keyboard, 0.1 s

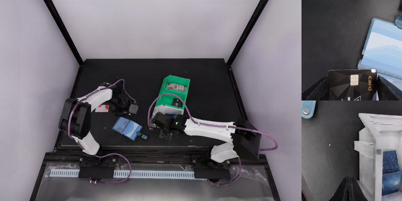R 55 870 335, -20 92 33, 30 -26 92, 0. L -149 888 445, 36 93 -9, -23 -1 -97, 52. Camera 965, -1 86 51, 100 2 0

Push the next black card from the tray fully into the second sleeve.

R> s1 L> a9 f3 s4 e3 x5
